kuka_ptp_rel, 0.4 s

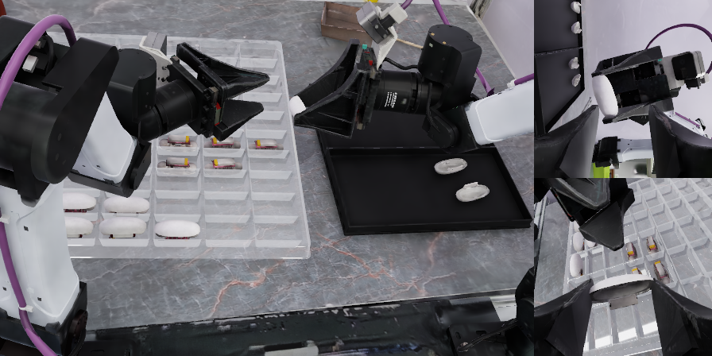R joints 23 98 40 50 -57 9, 306 -18 156, 17 98 -6, 95 -18 -27, 56. L joints -21 95 26 67 34 -90, 312 53 173, 57 -82 -2, 3 -1 100, 47. Camera -266 190 713, 61 -20 -77, -12 -98 16

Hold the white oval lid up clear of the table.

R: PTP_REL {A1 1.19, A2 1.00, A3 2.15, A4 -0.80, A5 -2.82, A6 -4.76}
R: GRIP(45.0)
L: GRIP(48.4)
